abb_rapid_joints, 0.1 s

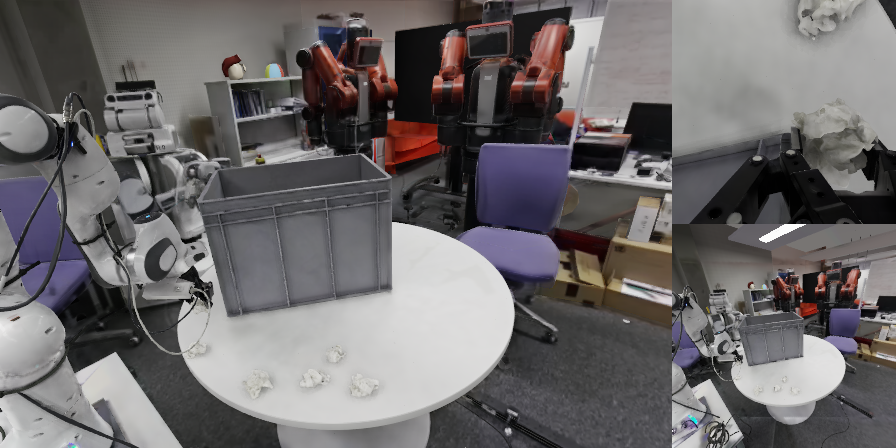R joints 13 2 8 -162 -19 179 4, 391 177 115, 24 8 -97, -57 82 -7, 44. Camera 63 -768 745, 64 65 -40, 69 -72 -7
MoveAbsJ [13.0,2.2,7.7,-161.6,-18.8,178.9,4.0], vmax, fine, tool0;
g_MoveTo 43.7;

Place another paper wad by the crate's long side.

MoveAbsJ [5.5,3.7,6.8,-162.1,-23.8,183.3,-9.6], vmax, fine, tool0;
g_MoveTo 3.2;
